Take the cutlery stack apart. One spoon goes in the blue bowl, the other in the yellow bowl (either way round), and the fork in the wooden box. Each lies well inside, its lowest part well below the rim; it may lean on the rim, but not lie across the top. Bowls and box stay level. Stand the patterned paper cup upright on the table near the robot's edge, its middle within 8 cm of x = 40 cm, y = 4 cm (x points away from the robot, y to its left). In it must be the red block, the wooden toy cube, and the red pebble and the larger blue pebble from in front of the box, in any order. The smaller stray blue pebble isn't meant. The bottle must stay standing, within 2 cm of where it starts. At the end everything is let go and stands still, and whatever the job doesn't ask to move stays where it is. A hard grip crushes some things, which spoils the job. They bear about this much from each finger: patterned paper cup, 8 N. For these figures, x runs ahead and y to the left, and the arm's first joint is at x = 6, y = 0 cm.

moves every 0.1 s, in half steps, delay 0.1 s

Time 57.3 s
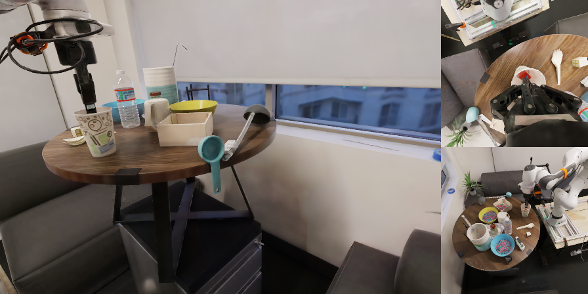C521 R420530390500600500443500582010e362447288

hold
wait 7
R497482501
R498462499
R490446509
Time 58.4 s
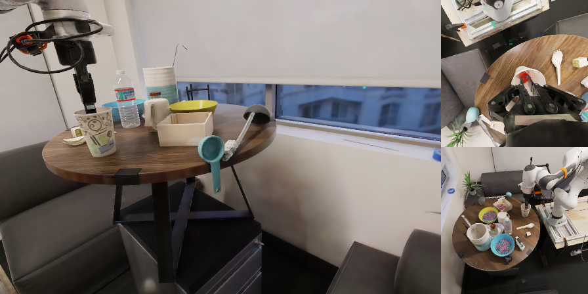C521 R420529390500600499443501582018e362447287

R481436517
R448436549502492501500
R417440576501486503500
R390454603501482503535
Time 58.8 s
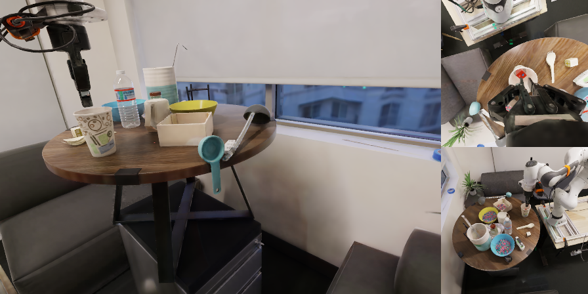C521 R415520394502600500441501580018e362447288

R381466617499480504535
R382490627498478506532
R386508633496478505523
R395534637496476505515
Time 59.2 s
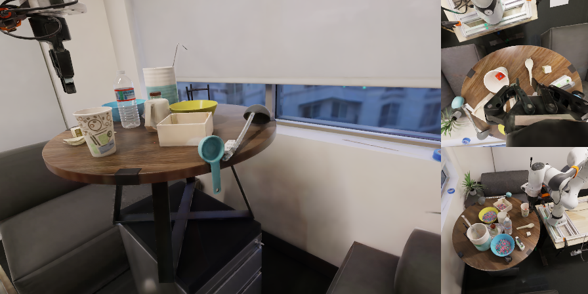C521 R396516409502600500432501573046e364445294

R400552642498476506506
R420580628500478506500
R437600609502482507500
R464616576502486505500
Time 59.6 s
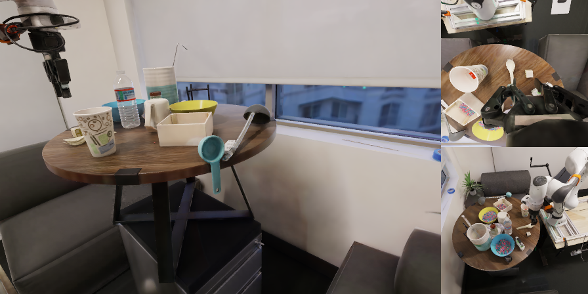C521 R382525425502600499423503564053e367441308

R484624550502488505500
R496620528502492505500
R501612515504494506500
R502588511505494504500
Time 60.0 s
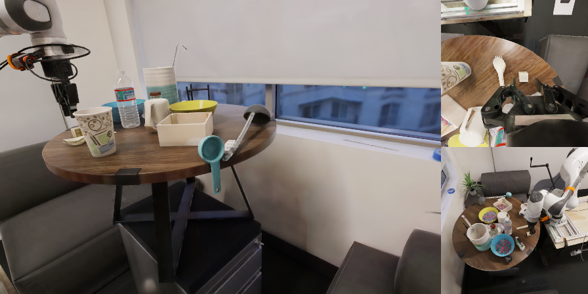C521 R380542430502600497421503561053e368440317

R502568511507494505500
R502542511507496505500
R502524511507496505500
R502512511505496504500
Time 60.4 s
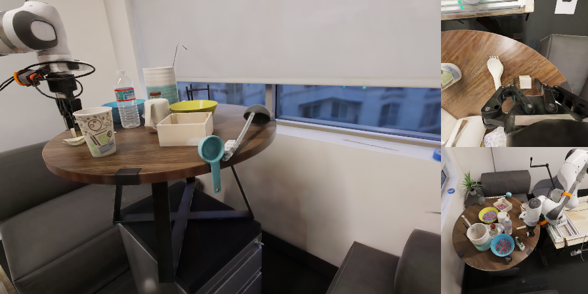C521 R380549430502600497421503561053e368440320

R502508511505496504500
R502508511505496504500
R502508511505496504500
R503510510505498504500
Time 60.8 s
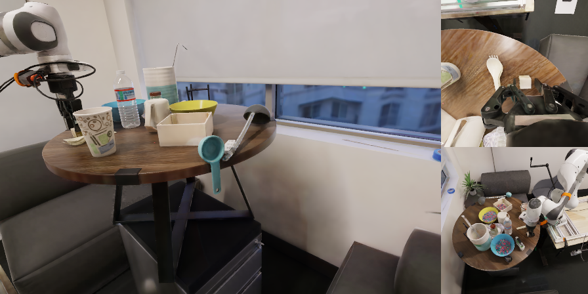C521 R379549430502600498420502560053e368440321

R504508506
R506506502
R504502499
hold
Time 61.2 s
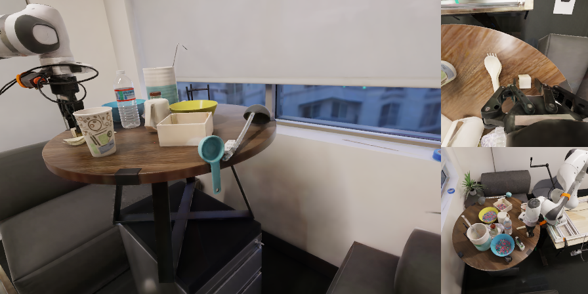C521 R380550431500600500420500560053e368440321

hold
hold
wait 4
R500498500500500500460
R500498500500500500460
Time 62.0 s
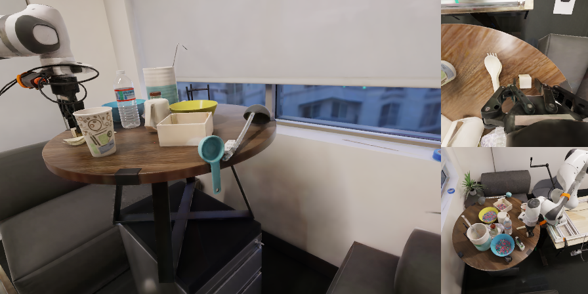C521 R380550431500600500420500560050e368440321

R500498500500500500460
R500498500500500500460
R500498500500500500469
R500498500500500500470
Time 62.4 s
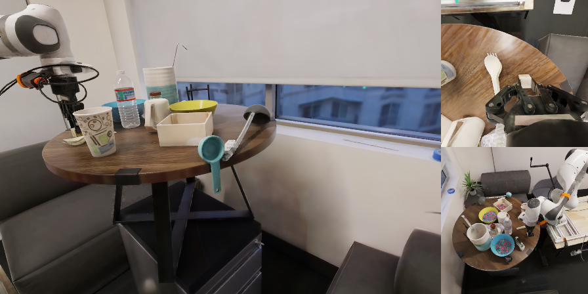C521 R380550431500600500420500560031e368440321

R500498500500500500470
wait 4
R500478500
R500458500
R510428489
R520406473
R548388443
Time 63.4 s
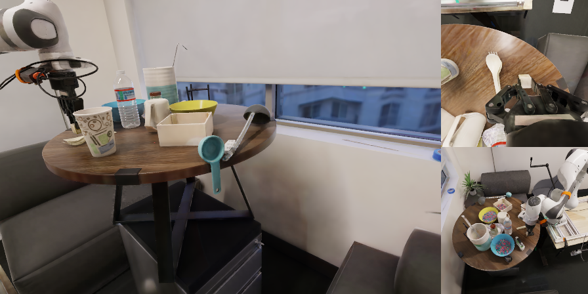C521 R381545432500600501420499560030e368440318

R572380418
R595384396
R606388383
R613398377
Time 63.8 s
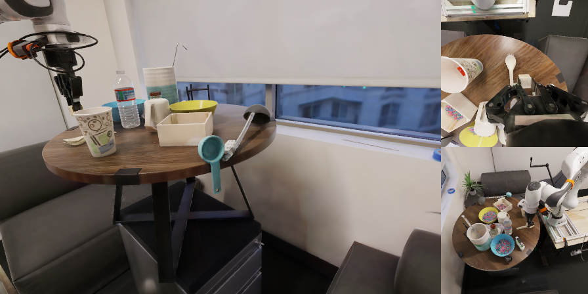C521 R392527421499600501420498561030e365442305

R615404376
R617414376
R619422377495498496490
R605458391494498498490
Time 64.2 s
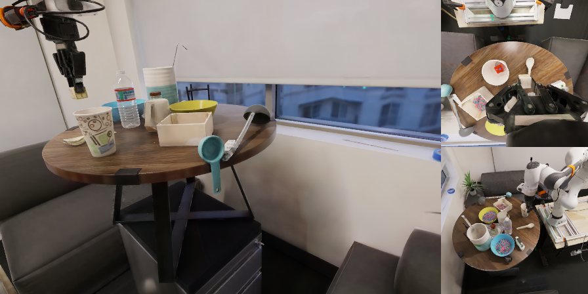C521 R408513404499600502420498560030e363445293

R591490407494498498490
R558544438494498498490
R533586461492498497490
R516610478494496498490
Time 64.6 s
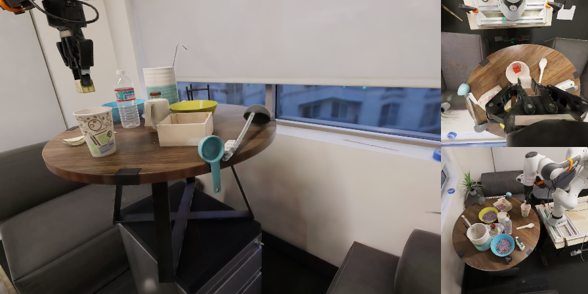C521 R418513393498600502421498561030e361447289

R512616490495496496490
R514596490
R516576491
R519548494
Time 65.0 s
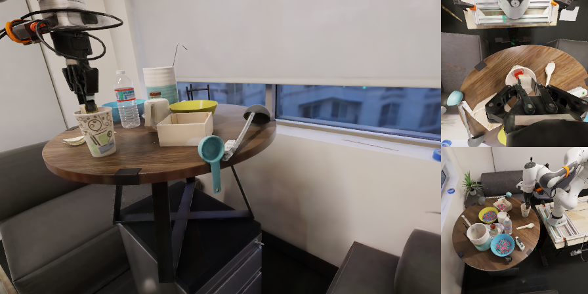C521 R417528393498600501420498560030e361447288

R518528496
R520516497
R520510497
R520510497
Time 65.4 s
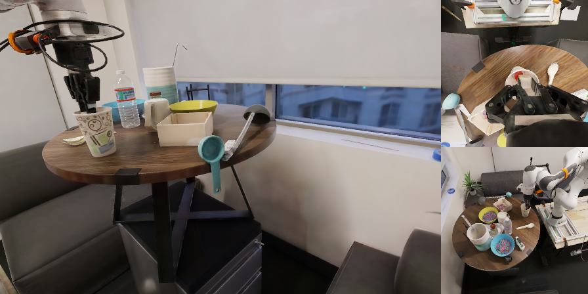C521 R417530393498600501420498560030e361447289

R520510497
R516510497
R509508499
R504504501
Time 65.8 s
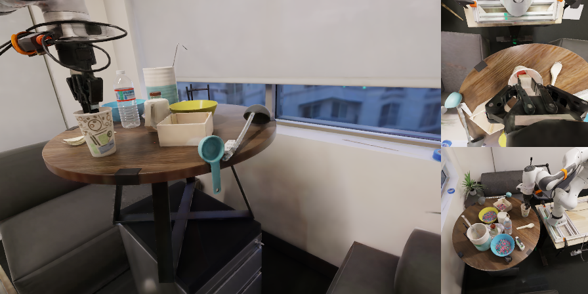C521 R420531392500600500420500560030e362447289

hold
R497498503
R497498503
R497498503
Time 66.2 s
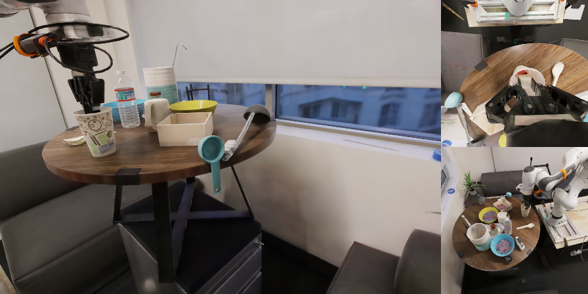C521 R420531392500600500419500559030e362446289

hold
hold
hold
hold
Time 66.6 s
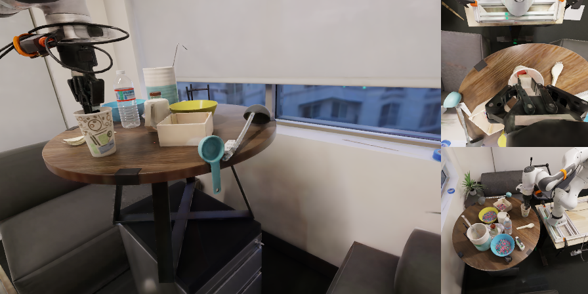C521 R420531392500600500419500559030e362446289

R500496500500502500514
R500496500500502500509
R500496500500502500509
hold
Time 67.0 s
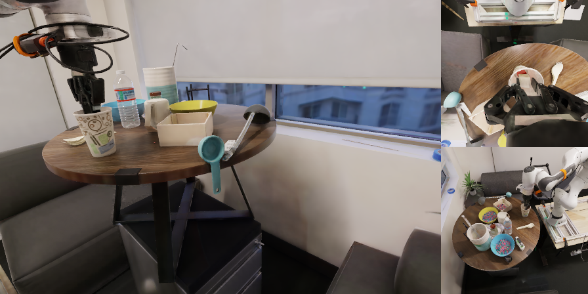C521 R420531392500600500419500559039e362446289

hold
hold
hold
hold
hold
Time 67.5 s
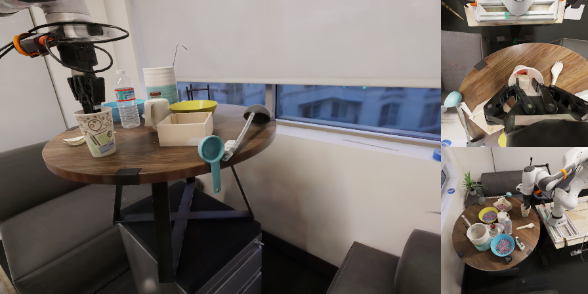C521 R420531392500600500420500559039e362446289

hold
hold
R499482497
R499464497
R491440501
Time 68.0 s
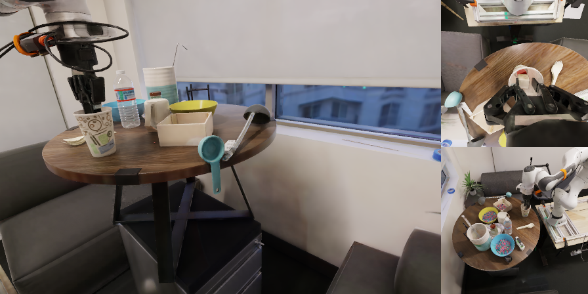C521 R420530392500600500420500560039e362446289

R483424505
R449430524
R417442540
R376460560499500502515
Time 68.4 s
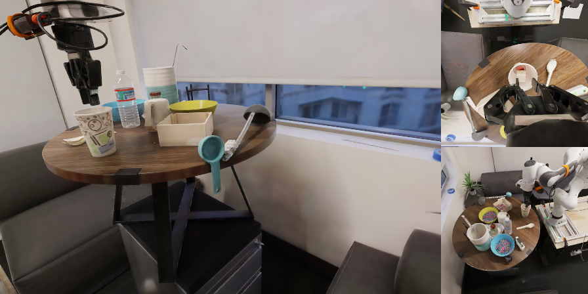C521 R417520395501600501420501560039e362447289

R353474570499500504515
R354502568499500504512
R366528564
R405576546
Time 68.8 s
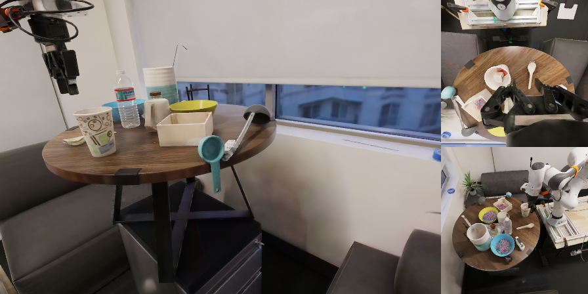C521 R397517405502600501420501559054e362446290

R438616537
R467640522
R481646510
R488630504
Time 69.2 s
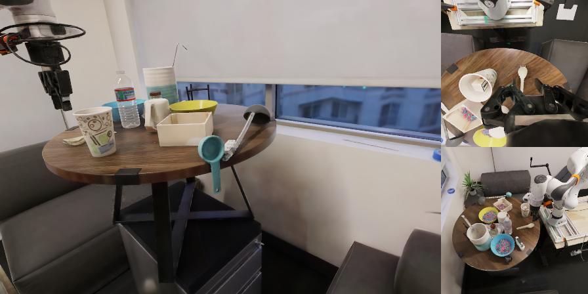C521 R390531409502600500419501559054e363445294

R489616502
R490590503
R490570503
R490546505
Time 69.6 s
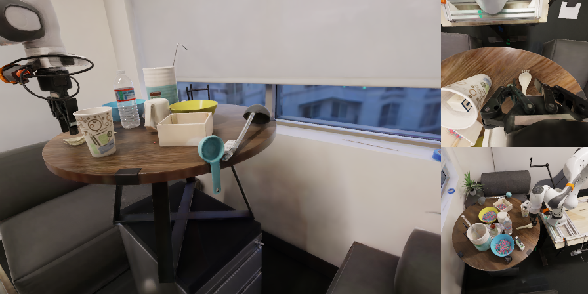C521 R390547409501600499419501559054e364443299

R492528505
R492516505
R492512504
R490512503
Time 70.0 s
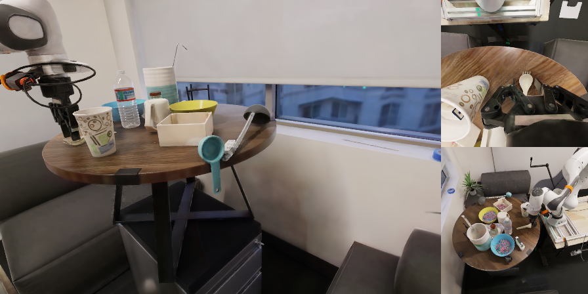C521 R390549409501600499419501559054e364443300

R490512503
R495510502
R500508500
R503504499
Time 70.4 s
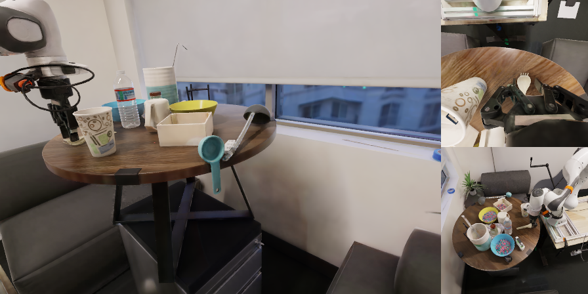C521 R388550409500600500420500560054e364443300

R504502499
hold
hold
hold
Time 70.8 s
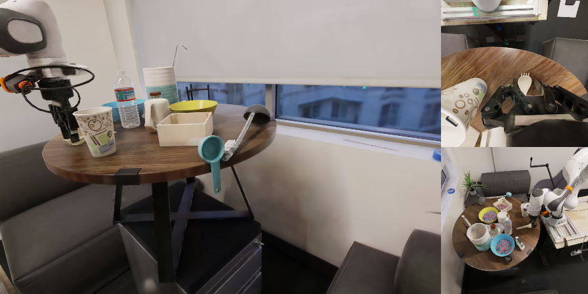C521 R389551409500600500420500561054e363443300

hold
R500500500500498500460
R500500500500498500460
R500500500500500500460
R500500500500500500460
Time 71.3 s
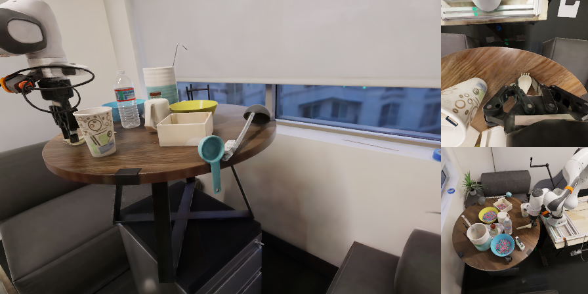C521 R389551409500600500420500560039e363443300

R500500500500500500464
R500500500500500500465
R500500500500500500465
hold
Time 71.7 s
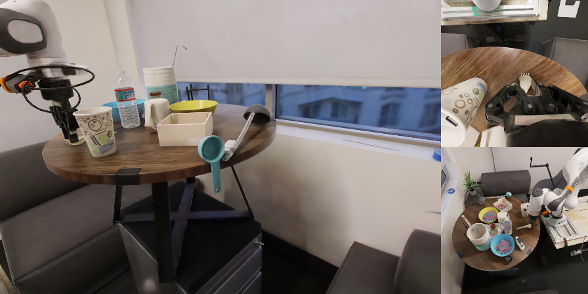C521 R389551409500600500420500560035e363443300

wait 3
R500482500
R500462500
R500434500
R499408497501500498490
R481404523506500496490
R465410549510500491490
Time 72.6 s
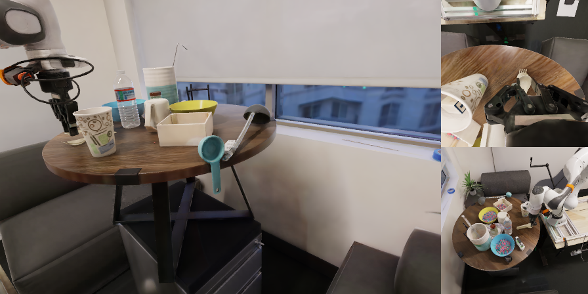C521 R389542412501600503420499560035e362443299

R443432586516502485490
R429450615522504480490
R441464645525504479490
R460474662525506479490
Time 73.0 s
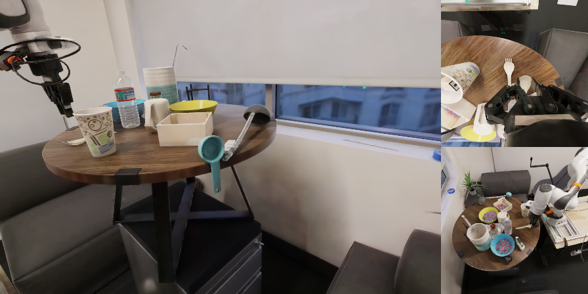C521 R380533426509598515419498558035e361443302

R499480672517506483490
R528484680511506487490
R556486682505506491490
R571486685505506493490
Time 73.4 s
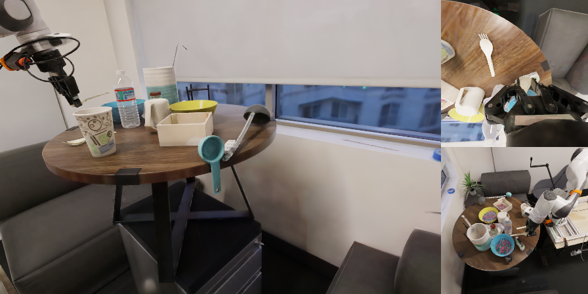C521 R379531446515596524418499558035e362441315

R577494681505506493490
R578500679505506493490
R563522648505506491490
R549540622507506492490
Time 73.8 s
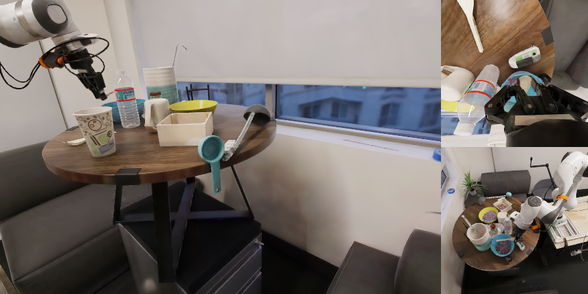C521 R390531472518595526418499558035e370442338

R531564579507506492490
R517576547508506490490
R511564523505506491490
R507550511505506493490
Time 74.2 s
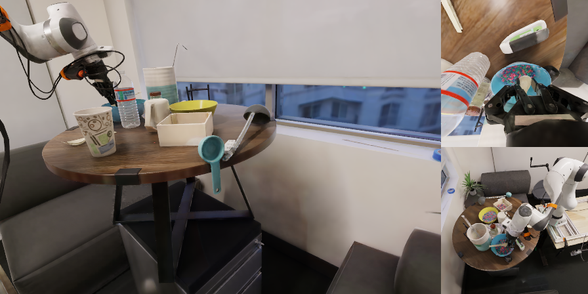C521 R393542482520594529419499558035e375446349

R506524502504506495490
R506506500504504495490
R507496498502504494490
R508496496502504494490
